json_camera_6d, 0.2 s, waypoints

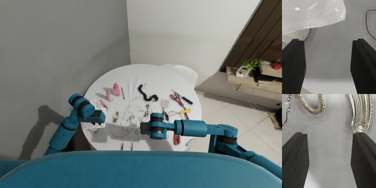R 65 254 794, -1 52 86, 100 -2 2, 27. L -280 185 779, 1 54 84, 100 4 -3, 30. Base. Head 0 50. Camera 833, 1 -65 -76
{"right": {"position": [0.065, 0.254, 0.794], "rotation": [-0.029, -0.856, 0.516, 1.000, -0.020, 0.024], "gripper": 0.027}, "left": {"position": [-0.280, 0.185, 0.779], "rotation": [0.054, -0.843, 0.535, 0.999, 0.042, -0.034], "gripper": 0.030}, "base": [0.000, 0.000, 0.000], "head": [0.000, 0.872]}

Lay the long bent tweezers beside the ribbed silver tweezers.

{"right": {"position": [0.111, 0.229, 0.811], "rotation": [-0.056, -0.886, 0.461, 0.998, -0.041, 0.043], "gripper": 0.028}, "left": {"position": [-0.280, 0.185, 0.779], "rotation": [0.053, -0.843, 0.535, 0.999, 0.041, -0.033], "gripper": 0.030}, "base": [0.000, 0.000, 0.000], "head": [0.000, 0.870]}
